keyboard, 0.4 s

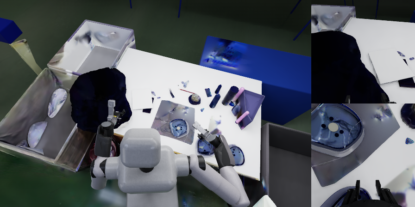R 351 1259 457, -9 85 52, 73 -30 62, 34. L -284 1161 601, 7 60 80, 100 0 -9, 70. Camera 1335, 0 87 50, 100 0 0

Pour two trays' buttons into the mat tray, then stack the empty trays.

R> d33 f14 s29 k4 q5 l4 x9
